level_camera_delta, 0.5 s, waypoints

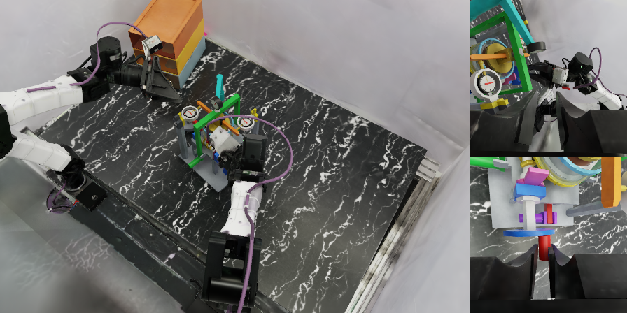R 22 968 575, -28 65 71, 68 -38 62, 15. L -150 807 690, 99 11 -7, 7 -92 -39, 26. Camera 1105, 1 85 53, 100 -1 0

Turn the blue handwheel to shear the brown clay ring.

R485498485489497510493 L500500500500500500501
